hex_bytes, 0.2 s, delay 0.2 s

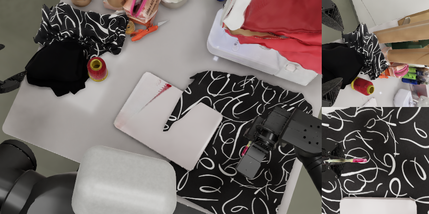R 264 1235 131, -1 100 0, -85 0 53, 5. L -395 1138 346, 59 59 54, 67 1 -74, 92. Camera 1303, 0 98 18, 100 0 0

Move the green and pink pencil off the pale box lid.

7805DB8777F67FB705FFF800800800800800800000
